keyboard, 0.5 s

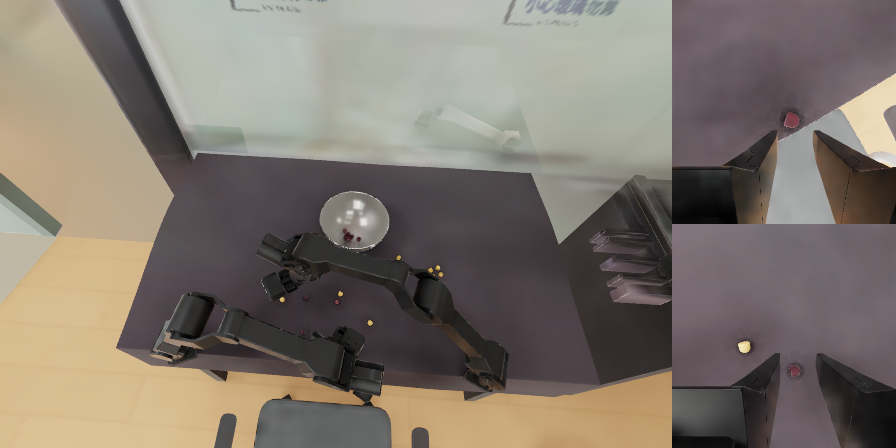R -88 846 388, -15 96 24, 86 1 51, 25. L 33 891 184, 19 94 27, 83 0 -56, 25. Camera 936, 1 83 56, 100 -1 0

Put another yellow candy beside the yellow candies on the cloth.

R> a35 f41 s31 i2 q8 j1 x1
